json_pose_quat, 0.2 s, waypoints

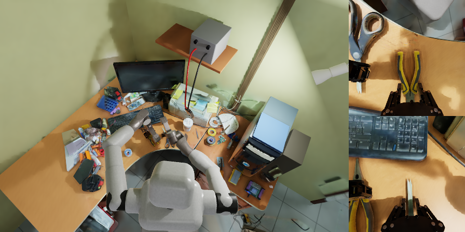R 558 60 14, 52 25 -82, 42 -91 0, 21. L 523 175 17, -7 -5 -100, -60 80 0, 39. Camera -113 4 1356, 53 -1 -85, 2 -100 2
{"right": {"position": [0.558, 0.060, 0.014], "rotation": [0.068, -0.930, -0.207, -0.296], "gripper": 0.021}, "left": {"position": [0.523, 0.175, 0.017], "rotation": [0.040, 0.316, -0.948, 0.015], "gripper": 0.039}}

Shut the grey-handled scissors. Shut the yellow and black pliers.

{"right": {"position": [0.548, 0.055, 0.019], "rotation": [0.066, -0.932, -0.204, -0.291], "gripper": 0.062}, "left": {"position": [0.523, 0.175, 0.019], "rotation": [0.042, 0.319, -0.947, 0.016], "gripper": 0.058}}
